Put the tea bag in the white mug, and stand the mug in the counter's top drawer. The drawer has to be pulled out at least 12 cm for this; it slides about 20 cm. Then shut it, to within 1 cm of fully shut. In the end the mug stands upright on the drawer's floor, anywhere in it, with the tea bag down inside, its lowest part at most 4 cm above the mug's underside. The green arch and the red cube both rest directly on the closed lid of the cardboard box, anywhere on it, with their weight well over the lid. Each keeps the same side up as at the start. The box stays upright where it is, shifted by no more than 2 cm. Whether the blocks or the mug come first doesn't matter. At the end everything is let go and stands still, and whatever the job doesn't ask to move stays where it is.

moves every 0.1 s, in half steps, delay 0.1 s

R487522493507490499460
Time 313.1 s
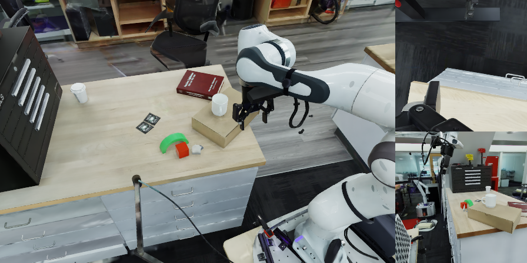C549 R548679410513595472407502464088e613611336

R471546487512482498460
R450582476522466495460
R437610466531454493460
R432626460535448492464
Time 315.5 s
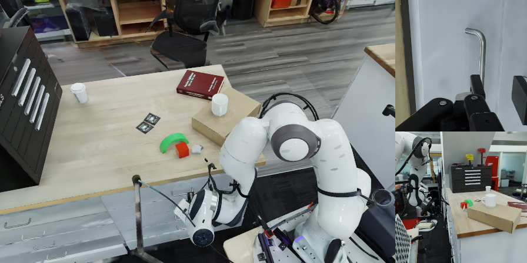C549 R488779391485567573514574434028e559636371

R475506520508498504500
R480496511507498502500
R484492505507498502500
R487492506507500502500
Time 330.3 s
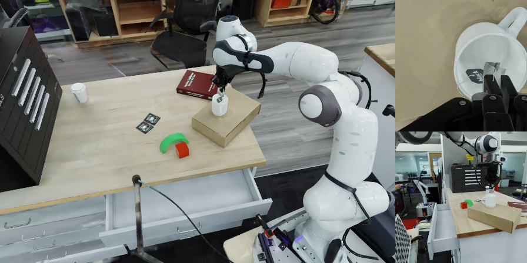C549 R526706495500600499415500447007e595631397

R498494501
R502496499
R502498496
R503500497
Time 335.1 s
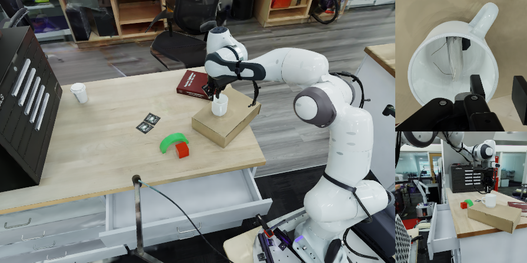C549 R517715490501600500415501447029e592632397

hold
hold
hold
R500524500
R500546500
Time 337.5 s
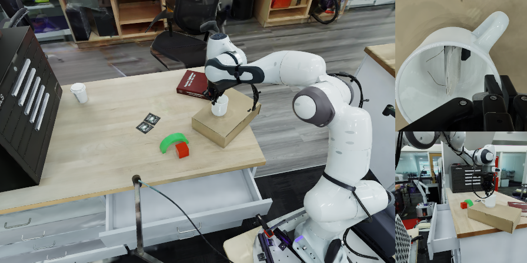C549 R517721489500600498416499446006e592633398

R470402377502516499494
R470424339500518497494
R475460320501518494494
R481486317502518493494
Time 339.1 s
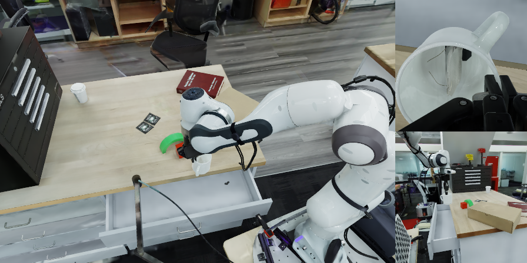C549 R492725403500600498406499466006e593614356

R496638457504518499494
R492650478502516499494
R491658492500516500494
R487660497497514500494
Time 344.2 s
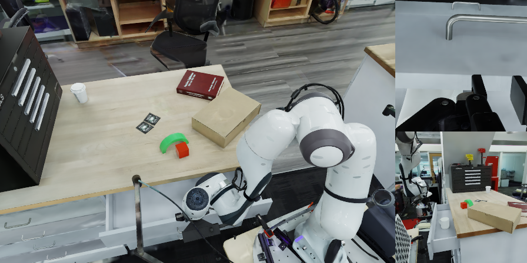C549 R491770362492596528403499476026e572623359

R526576487539506507500
R513588526528506503500
R495566558516506500500
R484542575508506501500
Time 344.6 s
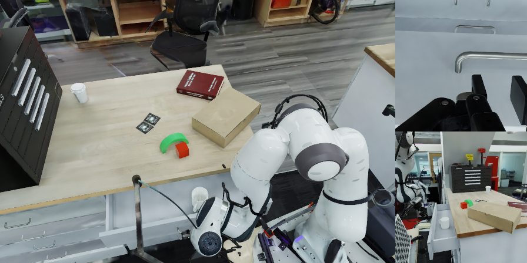C549 R495779356488588546403500476026e565626354

R479520582506504501500
R480506580
R481500590
R478498613
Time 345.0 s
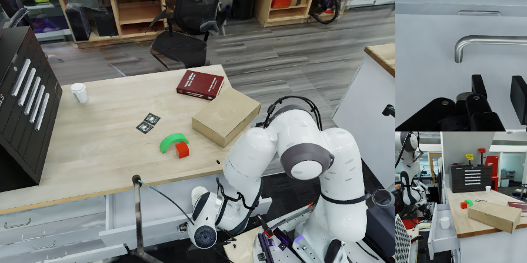C549 R492783367489587549402499478026e561630357

R473498632
R470498648
R470498650
R470498648
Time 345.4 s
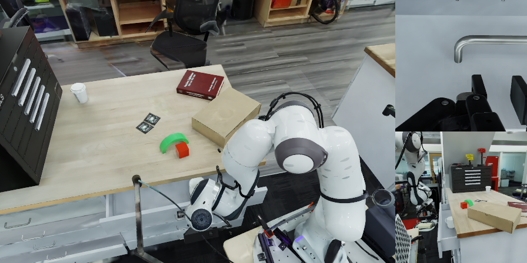C549 R489783383488587549402499479026e561632362

R474498627
R477500609
R481500582
R485502564
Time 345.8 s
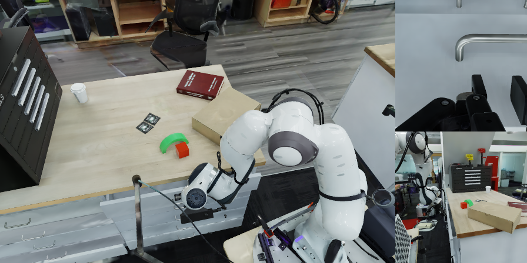C549 R485783401489586550402499480026e560634369

R488502551
R489502547
R491502536
R493502526
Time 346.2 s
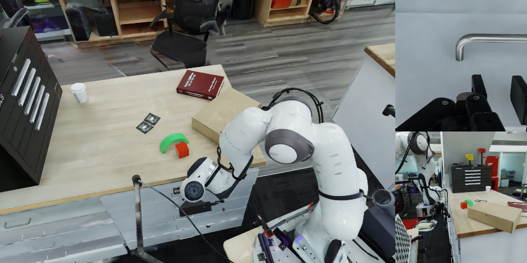C549 R484783407489586550402500479026e560635371

R494502518
R497502513
R498502510
R499500511
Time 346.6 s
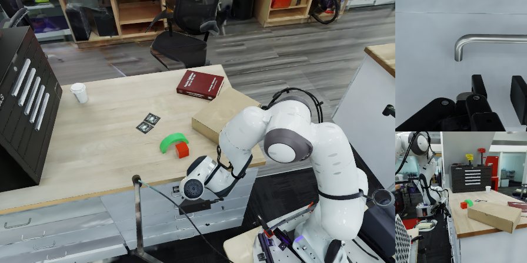C549 R483783409489586550402500479026e560636372

R499500508
R499500506
hold
hold
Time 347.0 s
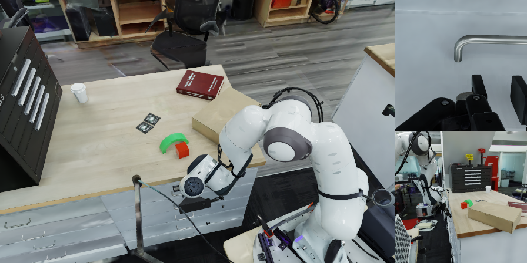C549 R483783410489587549403500478026e560636373

hold
hold
hold
hold
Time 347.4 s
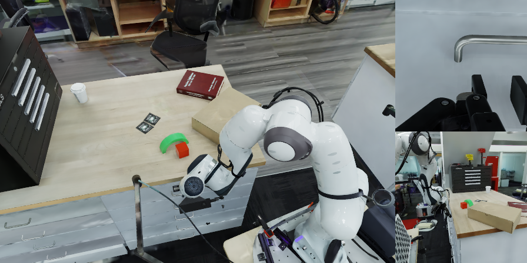C549 R483783410489587548403500478026e560636373

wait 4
R507484474
R513466446
R516418441495500497500
R522372438491498495500
R529332456484494493500
R540314476480490491500
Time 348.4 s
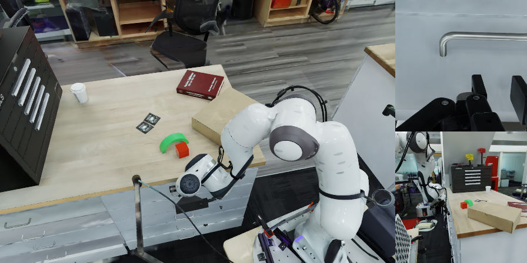C549 R480775405489589544403499477026e564632371

R543326512474488487540
R548382512481490490540
R542402530477488488540
R533436556473488486540
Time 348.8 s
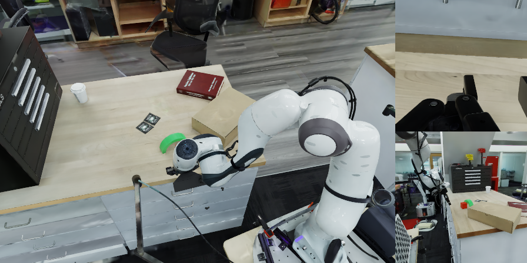C549 R479750410490594533404499472044e578621367

R518446586467486485531
R499462614467486485522
R486478622465486485512
R475510605465488485500
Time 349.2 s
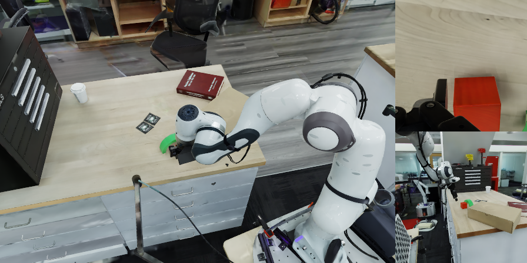C549 R483740428494598519406501466079e582621371

R467532586464488488500
R465550546471492490500
R469556512477494493500
R475542485483496495500
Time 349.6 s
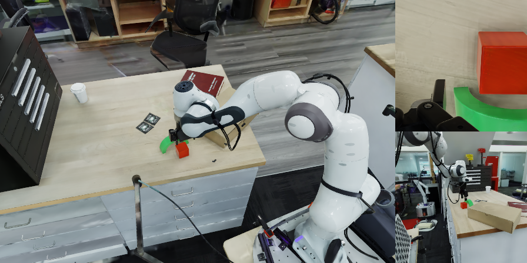C549 R482743445498600506408501461080e577629384

R480522470489498496500
R487504464492500496500
R492494465493500495500
R496492467496502495500
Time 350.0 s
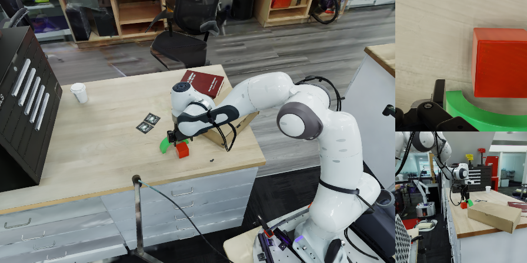C549 R479747447498600502409499459080e575634388

R498496468496502495500
R499498473
R499498480
R501496489
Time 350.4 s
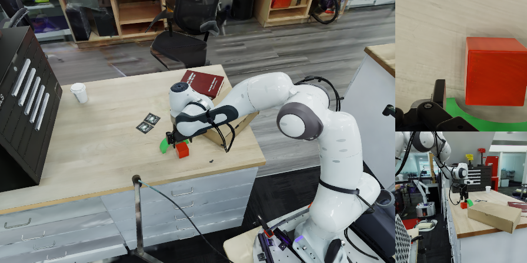C549 R479747443499600500409499458080e574634388

R502496496
R506496501
R505496503
R505496503
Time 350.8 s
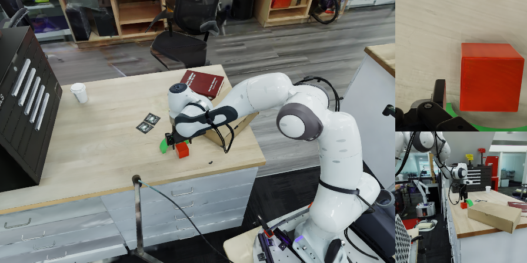C549 R478747442500600499409500459080e574634387

R505498503
R504500502
hold
R503502497
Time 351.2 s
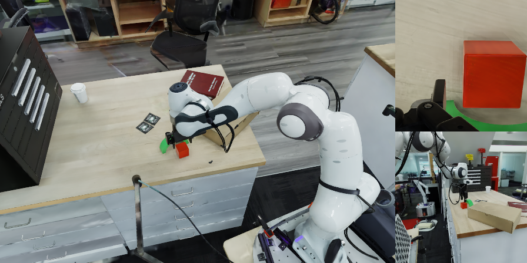C549 R479746443500600500408500460080e574633387

R503502497
hold
hold
hold
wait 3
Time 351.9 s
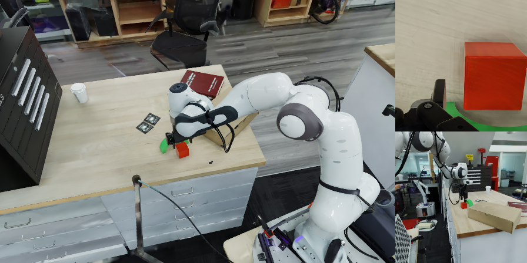C549 R479747443500600500408500460080e574633387

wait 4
R495522504
R495544507
R493556508
R488564510
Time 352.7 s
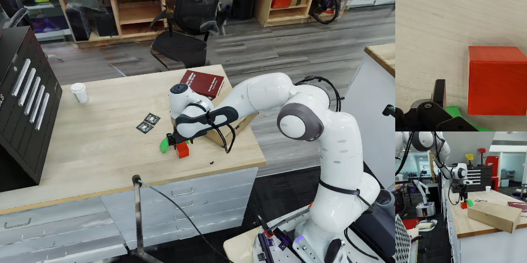C549 R480748442501600500408501460080e574633387

R485554510
R483542511
R483526511503498503460
R483516511503498503460
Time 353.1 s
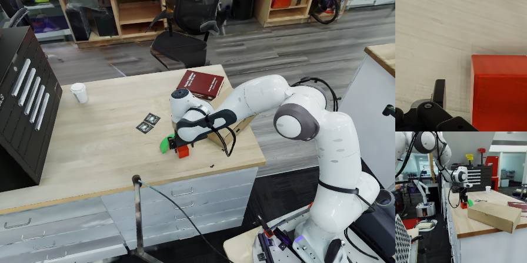C549 R481754442501600499408501460079e573635389

R483512511503498503460
R485512510501498502460
R485512510501498502460
R486512509501498502460
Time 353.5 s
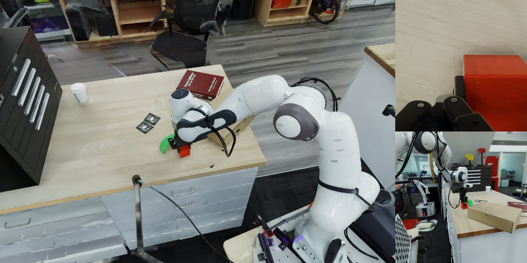C549 R480755442501600499408500460053e573636389

R486512509501500502460
R488512507501500502460
R491512505
R493512501
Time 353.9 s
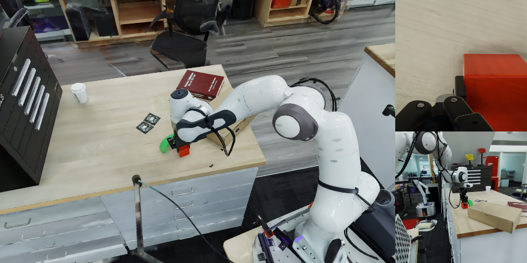C549 R479755444500600501409500459053e572636389

R496512498
R497512497
R499478496
R501444494
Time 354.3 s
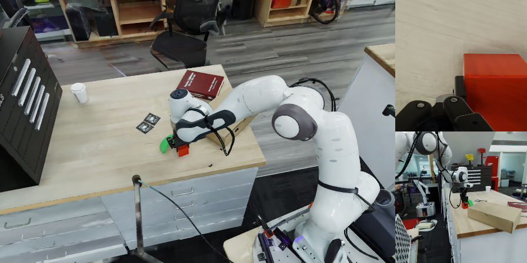C549 R478755444500600501409500459053e572636389

R505394496497496500490
R510344497496490498490
R539316504496484498490
R567306513496480498490
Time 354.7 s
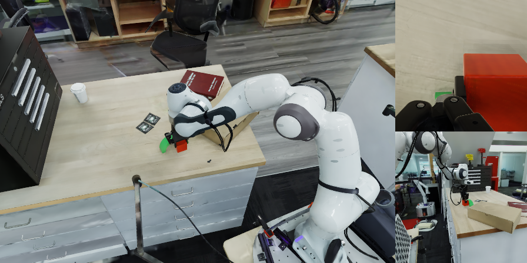C549 R477745446499600502409500458053e574634388

R609344530496478498490
R641386540493476498490
R661444547493478498490
R673484545492478496490
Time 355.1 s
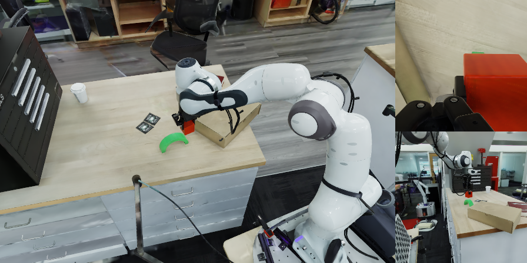C549 R488724456499600503414501450053e582627384

R673510542493478498490
R666520540494478499490
R646520534497482503490
R629518526497484503490
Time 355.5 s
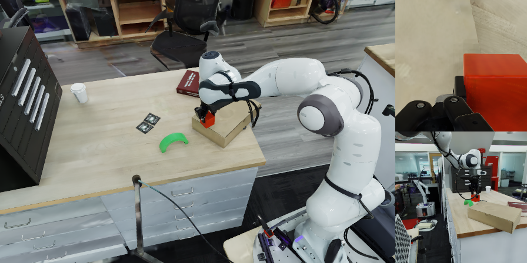C549 R512728468501600501418501442053e589624384

R594512508498488504490
R566510496500492503490
R536498481500494503490
R520486474500494503490
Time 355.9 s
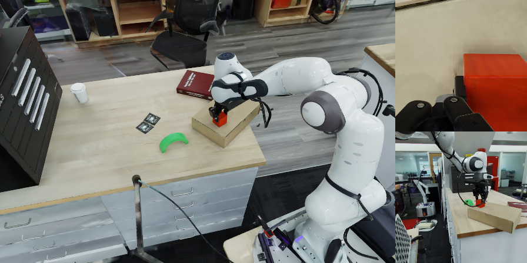C549 R525733474501600500421501439053e593624386

R518486475
R518486475
R518486475
R518486475
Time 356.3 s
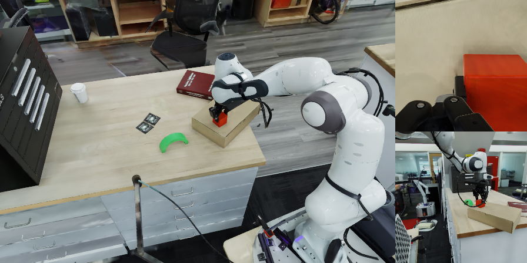C549 R525733474501600501421501438053e593623385

R518486475
R515486480
R510488490
R503492497
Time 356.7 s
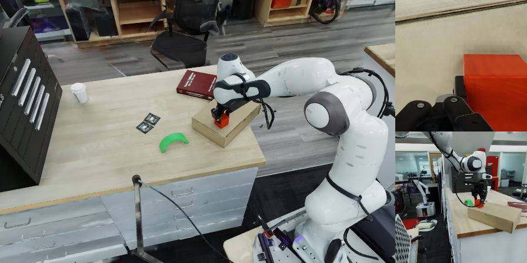C549 R527732471501600500422500437053e594622382

R498496501
R495502504
R495504504
R495504504
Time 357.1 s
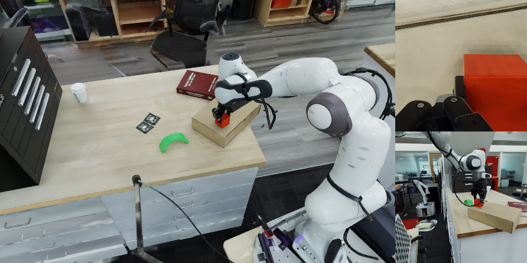C549 R528731471500600500422501437053e595621381

R495504504
R495504504
R495504504
R495504504
R495504504
R495502504
R495500504
R495498504
R497498505
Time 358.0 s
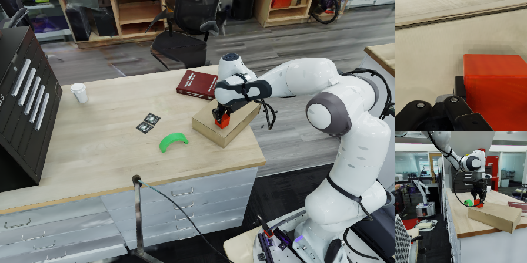C549 R528732471500600500422500437053e594621381

R495498504
R497498503
hold
hold
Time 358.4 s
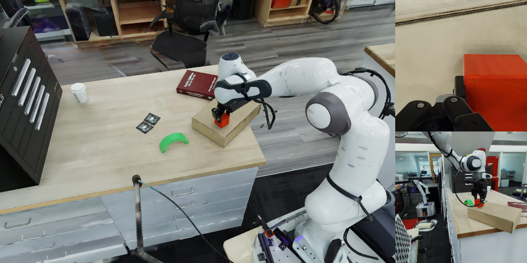C549 R527732471500600500422500437053e594621382

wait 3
R502510496
R502522496
R503520497499500498523
R502516499500500500523
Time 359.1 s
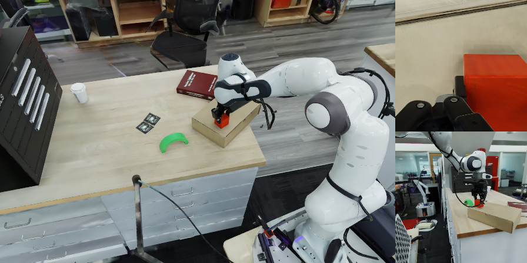C549 R527733471500600500422500437053e594621382

R501508502500500500523
R501508502503500500516
R501506502503500500506
R501504502
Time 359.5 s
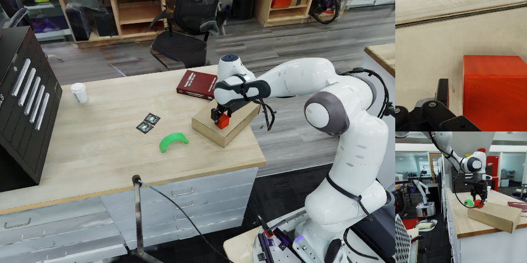C549 R527734471500600499422499437075e594622383

R501504502
R503504500
R504504499
R503504497
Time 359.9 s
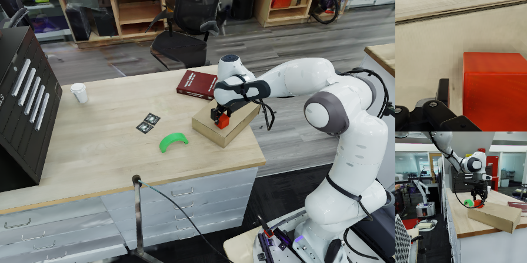C549 R527734471500600500422499437075e594622383

R505502496
R506500498
R502466499502498499500
R499432498502496499500
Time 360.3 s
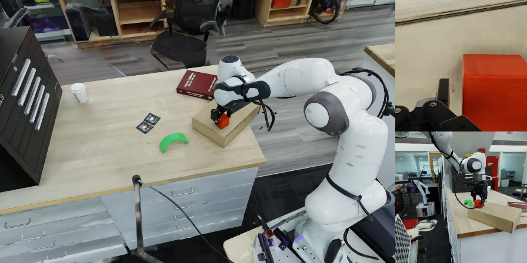C549 R527735471500600500422499437075e594622383

R484412493499474498500
R470400486499454498500
R451418478496438498495
R439442475496432498495
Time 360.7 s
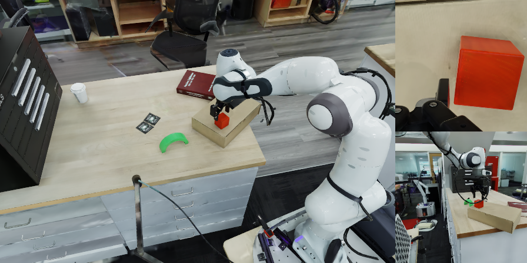C549 R524725471499600502431501427074e594620380

R426472472495428497500
R419494473495428497500
R406518476495426497500
R394536478495426497500
